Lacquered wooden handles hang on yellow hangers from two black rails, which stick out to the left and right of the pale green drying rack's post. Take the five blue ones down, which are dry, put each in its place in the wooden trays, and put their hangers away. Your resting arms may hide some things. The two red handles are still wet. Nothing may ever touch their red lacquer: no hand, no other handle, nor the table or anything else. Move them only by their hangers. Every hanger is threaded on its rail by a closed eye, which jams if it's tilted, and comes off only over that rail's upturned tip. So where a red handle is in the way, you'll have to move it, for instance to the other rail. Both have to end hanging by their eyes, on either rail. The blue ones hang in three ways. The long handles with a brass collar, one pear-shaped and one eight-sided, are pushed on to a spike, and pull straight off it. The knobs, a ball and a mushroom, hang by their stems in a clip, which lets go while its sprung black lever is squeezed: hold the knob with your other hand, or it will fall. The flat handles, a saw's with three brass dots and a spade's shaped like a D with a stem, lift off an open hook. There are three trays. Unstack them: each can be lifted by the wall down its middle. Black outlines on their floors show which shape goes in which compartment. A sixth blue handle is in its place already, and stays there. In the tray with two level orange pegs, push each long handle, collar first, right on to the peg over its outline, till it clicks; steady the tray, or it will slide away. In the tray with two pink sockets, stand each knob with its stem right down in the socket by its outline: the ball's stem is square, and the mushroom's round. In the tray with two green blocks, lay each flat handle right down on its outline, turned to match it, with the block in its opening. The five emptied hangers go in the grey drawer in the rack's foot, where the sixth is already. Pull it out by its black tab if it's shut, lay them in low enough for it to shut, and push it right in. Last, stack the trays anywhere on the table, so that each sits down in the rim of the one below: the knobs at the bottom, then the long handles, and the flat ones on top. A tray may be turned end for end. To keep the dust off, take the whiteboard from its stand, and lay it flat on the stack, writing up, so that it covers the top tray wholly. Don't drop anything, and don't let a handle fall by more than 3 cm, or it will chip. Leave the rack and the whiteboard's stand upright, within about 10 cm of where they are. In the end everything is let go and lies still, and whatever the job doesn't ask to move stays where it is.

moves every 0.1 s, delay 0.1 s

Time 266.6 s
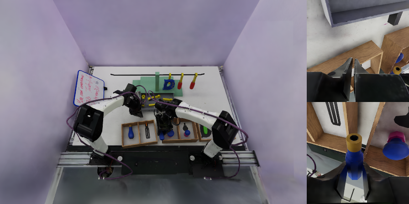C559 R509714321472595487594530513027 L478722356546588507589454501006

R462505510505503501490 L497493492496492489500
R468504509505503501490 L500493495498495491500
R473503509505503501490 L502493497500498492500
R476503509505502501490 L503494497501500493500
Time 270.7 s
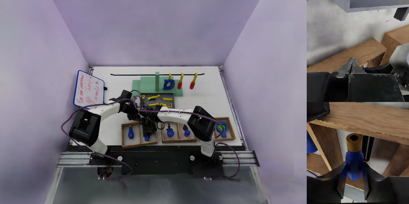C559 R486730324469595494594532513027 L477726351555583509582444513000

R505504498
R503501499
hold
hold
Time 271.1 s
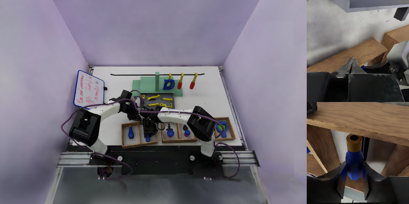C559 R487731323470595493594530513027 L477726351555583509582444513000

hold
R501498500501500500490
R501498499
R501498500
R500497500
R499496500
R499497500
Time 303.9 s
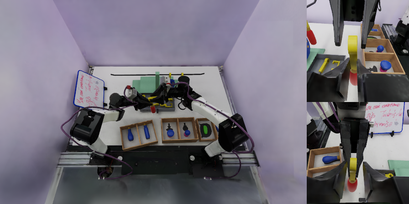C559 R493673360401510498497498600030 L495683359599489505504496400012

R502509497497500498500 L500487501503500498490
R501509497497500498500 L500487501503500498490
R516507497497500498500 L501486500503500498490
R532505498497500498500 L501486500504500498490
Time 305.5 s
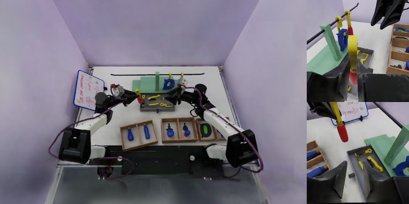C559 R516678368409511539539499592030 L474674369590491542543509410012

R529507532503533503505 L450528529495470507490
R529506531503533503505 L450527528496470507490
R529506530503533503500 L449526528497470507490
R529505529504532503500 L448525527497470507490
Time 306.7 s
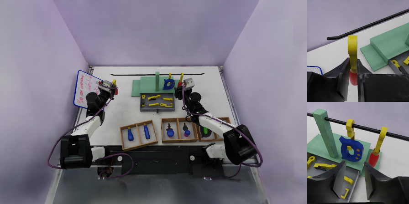C559 R536685390466506594594498534034 L437680390538499593591518463012

R527501519504525503500 L455505520502477507490
R521492524506519504500 L459498526504479507490
R515486529507514504500 L462495530506481507490
R510486531506511504500 L464496532506482506490
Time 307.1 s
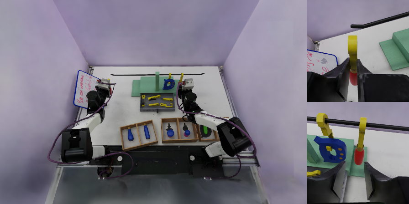C559 R543689396492506599600497509034 L424685397514503599597522486012

R508491522505507503500 L473500532505486505490
R508493512504505503500 L482499528504490505490
R506492506504504502500 L489495527505494504490
R504494505503503502500 L493496524505496504490
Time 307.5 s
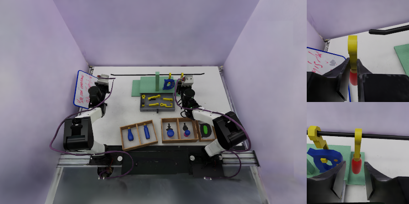C559 R544688402497504600600498503034 L418687406503503600597524497012

R504494505503503502500 L496497519504497503490
R503494505503502502500 L500499513503498504490
R503495504503502502500 L504499508503498504490
R502497503 L507500505503499504490
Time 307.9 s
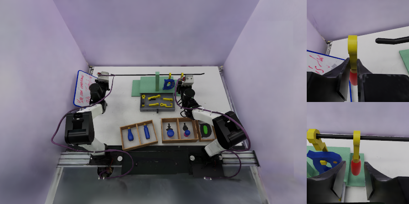C559 R544688402498503600600499502034 L417687410500502600597525499012

R502498502 L508501505503499504490
L506503505503498503490
L505504504502498503490
L502503504502498503490
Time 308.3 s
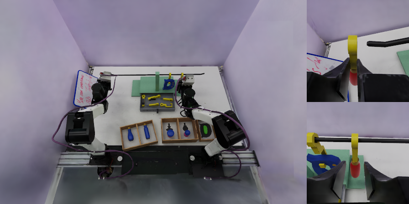C559 R545687403499501600600500501034 L420687411501501600597526499012

L500502503502498503490
L498502503502498503490
L498502503502499503490
L499503503502499503490
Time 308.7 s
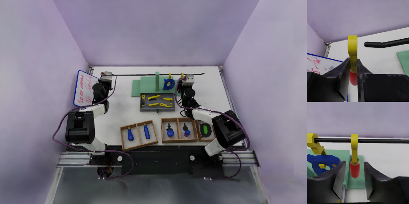C559 R545686403500501600600500500034 L421687411500501600596526500012

L499503502502499503490
L499503502
hold
hold
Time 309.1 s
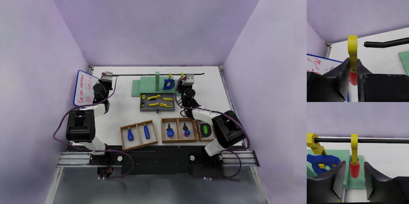C559 R545686403500501600600500500034 L421687412499500600596528501012

hold
L500503499
L501504499
L501505499
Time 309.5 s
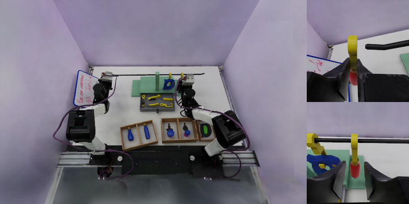C559 R545686403500501600600500500034 L420686412499498600596529502012

L501505499
L500505499
L500505499
L500504499
L500504499
L500503499
L500502499
hold
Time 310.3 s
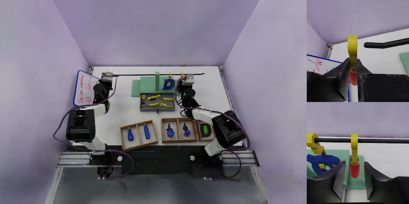C559 R545686403500501600600500500034 L421687412499499600596529501012

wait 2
L501500499
L503498498
L504497497
L505495496500499499490
L503494497
L501492497
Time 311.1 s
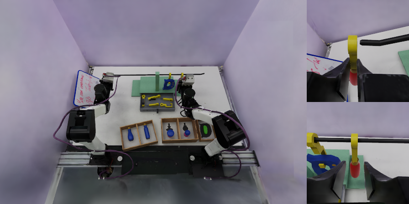C559 R545687403500501600600500500034 L422689412499501600596529501012

L500490498
L499489498
L500490498
L500489498
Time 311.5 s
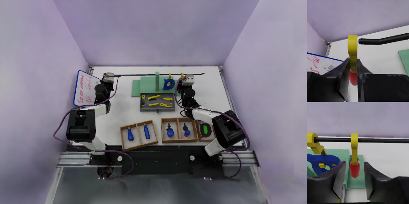C559 R545687403500501600600500500034 L422689411498501600596529501012

L500490498
L501492499
L501497499
hold
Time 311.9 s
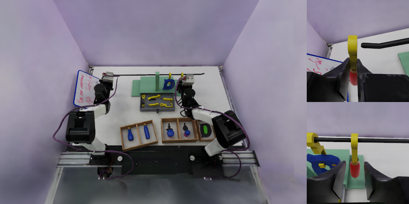C559 R545687403500501600600500500034 L422686411498499600596529502012

hold
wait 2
L503502500500500500505
L505503500
L508503500
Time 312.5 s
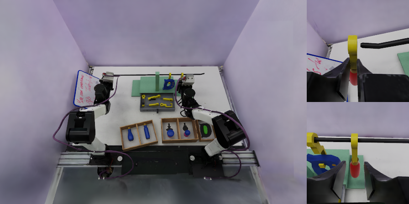C559 R545687403500501600600500500034 L422686411498499600596528502012

L509503501
L509503501501500498500
L509504501
L511505502501499496500
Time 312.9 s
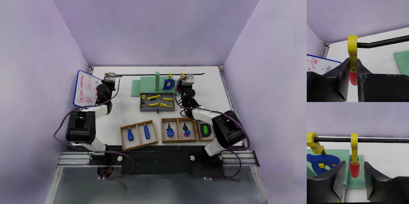C559 R545687403500501600600500500034 L426687410499500600596528501012

L513506502501499494500
L517506503501500494500
L520507503501502494500
L522507503501502494500
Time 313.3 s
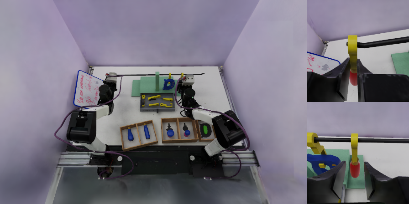C559 R545687403500501600600500500034 L428688410496500600597524504012

L520505503502502495500
L518502503502500495500
L520502503502501495500
L525501503501502494500
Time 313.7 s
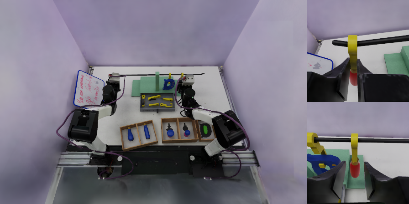C559 R545687403500501600600500500034 L433689410495500600598519505012

L531501503501503494500
L535501504501503493500
L534501505501502493500
L531501506501502494500
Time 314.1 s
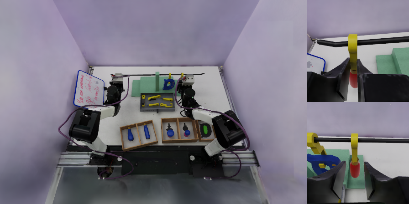C559 R545687403500501600600500500034 L440689410496499600599513504012

L521501506500501495500
L515502506500500496500
L513502507500500496500
L515502507500500497500
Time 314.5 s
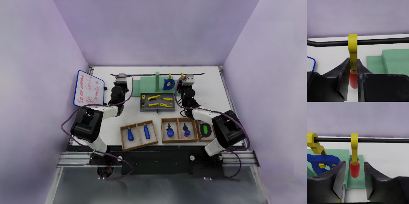C559 R545687403500501600600500500034 L447689409497499600600508503012

L516502507500501497500
L514502507
L513502507500500497500
L513502507
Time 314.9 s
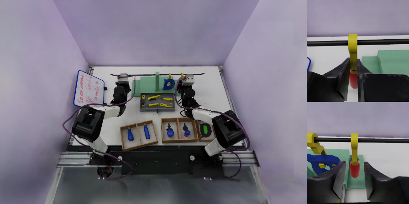C559 R545687403500501600600500500034 L450689410497499600600505503012

L511502507
L508501506
L505501506
L505501506
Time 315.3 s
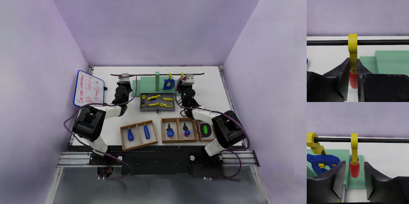C559 R545687403500501600600500500034 L452689410497499600600504503012

L504501507
L505501507
L504501506
L502502504
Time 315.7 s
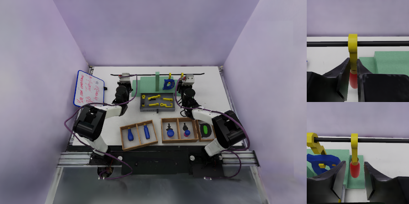C559 R545687403500501600600500500034 L453689410497498600600503503012

L501502503
L501502502
L501501502
hold
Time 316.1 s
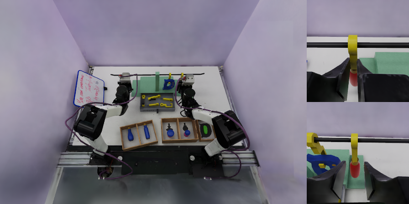C559 R545687403500501600600500500034 L453689411496498600600503504012

L501502501
L502501500
L502501499
L502501499
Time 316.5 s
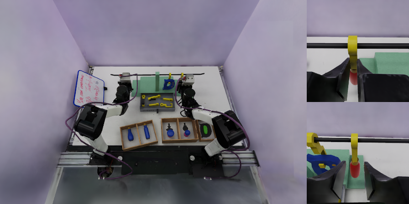C559 R545687403500501600600500500034 L453689411496498600600503504012

L502501499
L501501499
hold
hold
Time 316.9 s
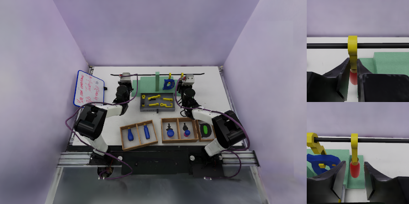C559 R545687403500501600600500500034 L453689411497498600600503503012

hold
hold
L499501499
L498501499
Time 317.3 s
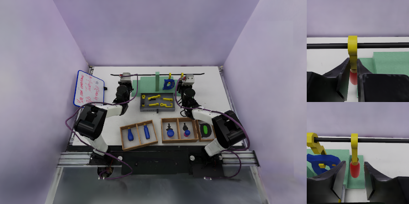C559 R545687403500501600600500500034 L454689411498498600600503502012

R499498507 L499502499497500498500
R499495515501499499500 L499503499495500496500
R498494521501499499493 L499503498496500496500
R499495523501499499493 L499503499496500497500
R498498519500499499494 L498503499497499498500
R498501517 L498503499498499498500
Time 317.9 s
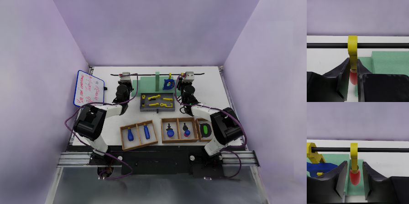C559 R545685408500500600600501500028 L454689411499500600600501501012

R499501511 L498503499498499499519
R499501507 L498503499498499499519
R500501503 L497501500499499499516
R499500503 L498494500
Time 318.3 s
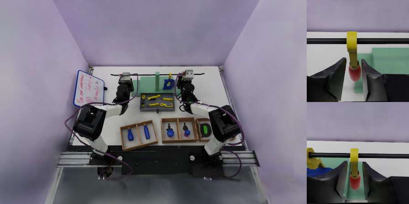C559 R545685411499500600600501501028 L454692411499505600600501501030

R500500503 L498490501504499499500
R500500503 L498489501504499499500
R500500502 L498489501504499499500
L498489486504499499500
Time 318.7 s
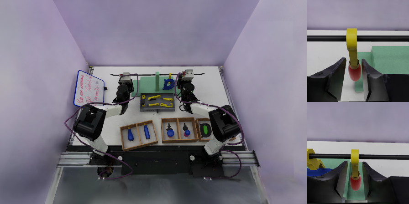C559 R545685412499500600600501501028 L454693411499506600600501501030

L498490471504499499500
L498492471503500499500
L501497464501502500500
L505502462500504500500
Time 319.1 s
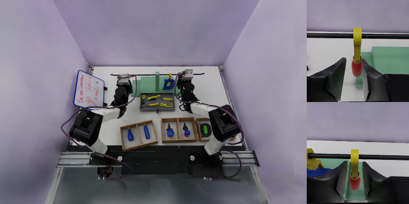C559 R545685412499500600600500501028 L453688405499502600600499501030

L506510463498504501500
R500500500501500500473 L510508467498511501500
R500499500501500500473 L514505474498517501500
R500499500501500500482 L518508475497523502500
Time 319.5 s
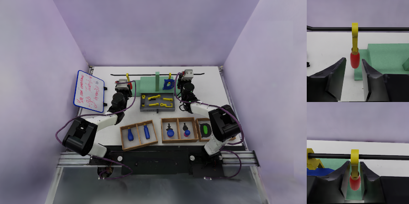C559 R545685412499500600600500501018 L454686396503499600600498497030

R500499500501500500489 L522511475497528503500
R511498498 L523514475496529504500
R522498497500501499500 L525517474495531505500
R534498497500501499505 L527518472494532505500
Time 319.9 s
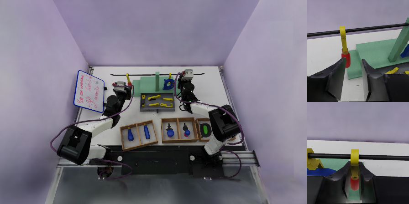C559 R545685412498500600600499502012 L458682390526495596597498474030

R544499495 L527516471494533505500
R551499495 L527518470494533505500
R549499494 L528519469494533505500
R541499494500500497500 L528519468494533504500
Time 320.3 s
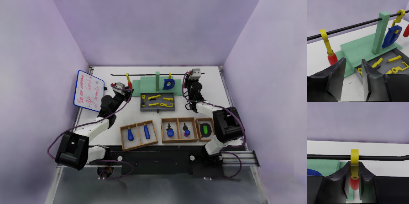C559 R556685413499500600600499501012 L463680385548495588588499452030

R535499493500498496500 L527517468495533504500
R526499493500498493500 L525513468496533504500
R522499493500498491500 L524510468496533503500
R517498493500498490500 L524508469496533503505
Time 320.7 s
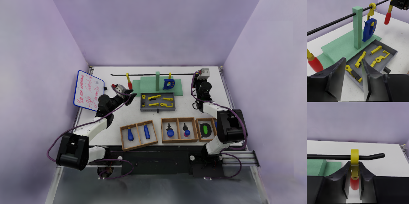C559 R570685413501500600600495499012 L469681377573497569569501427030

R516497492500498489500 L524506471497533503505
R518496492500499490500 L523507472496533503500
R519494492500500491500 L522507471496532503500
R517493493500500493500 L520507471496532502500
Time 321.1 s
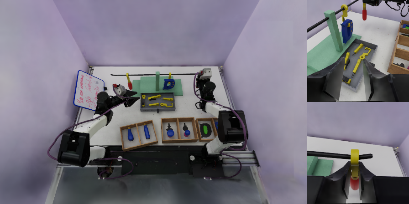C559 R575685413499501600599486501012 L475679370589498545545502411035

R514492493500499494500 L519507471496531502500
R516491493500500495500 L517507473496529502500
R520490493500501495500 L515505476497526502500
R521489494500502496500 L513504479497521501500
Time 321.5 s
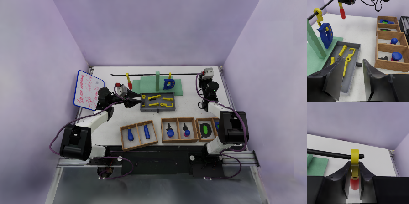C559 R578684413497500600598481503012 L480678364597499522522502403035

R520489494500503497490 L510506485496515501500
R516490495 L508509489495510501500
R511490496 L506509493495506501500
R508486496 L505508495496504501500
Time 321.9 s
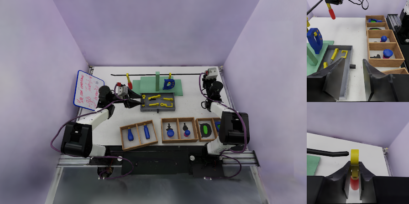C559 R585684412500503600598478501012 L482677360600499507507504400035

R507481497503499499490 L505508497496503501500
R507479497504499499490 L504507498496502501500
R505479497504499499490 L502506499496501501500
R502480497505499499490 L500504500
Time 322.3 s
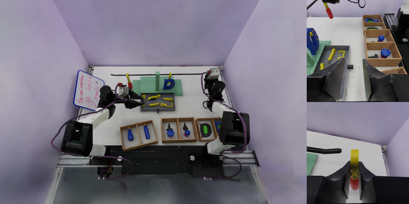C559 R588685412500504600597478501012 L483679359600500505505502400035

R499481497504499499490 L500503500
R498482497504499500490
R498482497504500500490
R499481497505500500490
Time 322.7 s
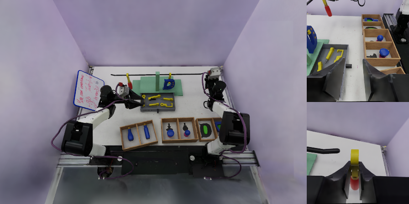C559 R588684412500504600597477501012 L483679359600500504504499400035

R499482498505500500490
R499488499503500500490
R499495500
R499500501
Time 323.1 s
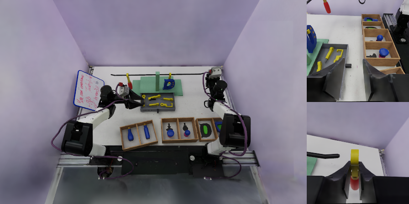C559 R588680412500501600597477501012 L483680359600500504504499400035

hold
hold
R501500486499499504490 L503498501
R502499471498499508490 L505497501502500500500
R502500470498499507490 L505497501
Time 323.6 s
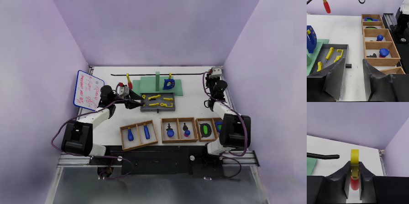C559 R588679411499500600597478501012 L483679359600500504504500400035

R491505467496494508490 L503499501
R477514470493488508490
R474526473490486507490 L499500502
R466526475490483506490 L499500502
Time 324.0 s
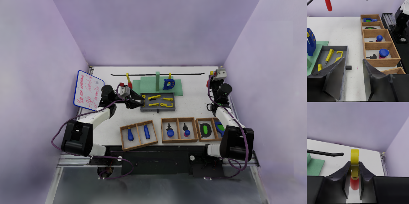C559 R586672401494496600598482505012 L484679359600500502502502400035

R460524478491480505490
R463525483491482504490
R459525482490480503490
R454523481491479503490
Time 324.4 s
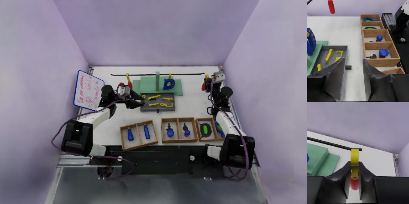C559 R578672396479497598597485521012 L484679359600500503503501400035

R459523482491481502490
R457522480491480502490
R456523480491479502490
R462523482491482502490
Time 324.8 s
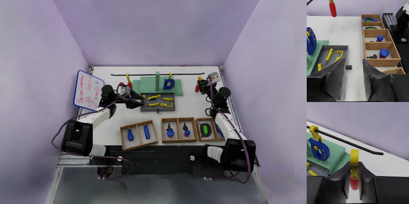C559 R566671391461499592591486538012 L484679359600501503503501400035

R459523480491480502490
R458522479491480502490
R462522480491482502490
R459521479491480502490
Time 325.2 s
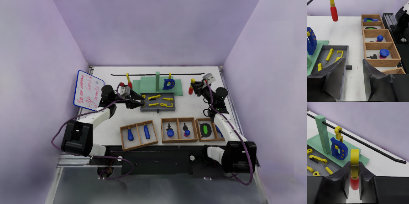C559 R554672387445500583583487555012 L484679359600501503503501400035

R458520478491480502490
R463519481491482502490
R460518480491481501490
R460517481491480501490
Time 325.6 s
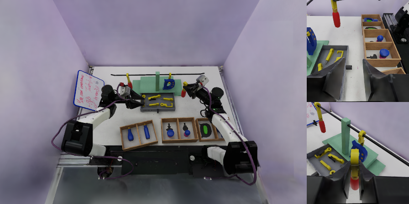C559 R543672381430501572571489569012 L484679359600501503503501400035

R465516484491482501490
R462514483492481501490
R460512483492480501490
R464511484493482501490
